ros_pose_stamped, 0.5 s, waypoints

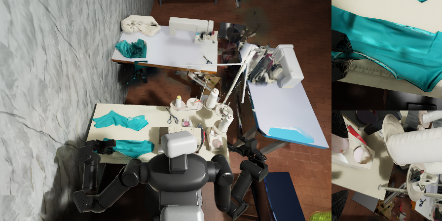R 272 -435 190, 76 34 -56, 39 -92 -3, 92. L 224 480 93, 7 -23 -97, -99 -12 -5, 9. Camera -128 49 1408, 47 0 -88, -2 -100 -1
right_pose: {position: {x: 0.2723, y: -0.4345, z: 0.1902}, orientation: {x: -0.867, y: -0.166, z: -0.458, w: 0.107}}
right_gripper: {position: 0.0924}
left_pose: {position: {x: 0.2242, y: 0.4803, z: 0.0932}, orientation: {x: 0.740, y: -0.661, z: 0.105, w: 0.062}}
left_gripper: {position: 0.0090}

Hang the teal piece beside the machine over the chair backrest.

left_pose: {position: {x: 0.2311, y: 0.4210, z: 0.2416}, orientation: {x: 0.726, y: -0.654, z: 0.156, w: 0.145}}
left_gripper: {position: 0.0000}
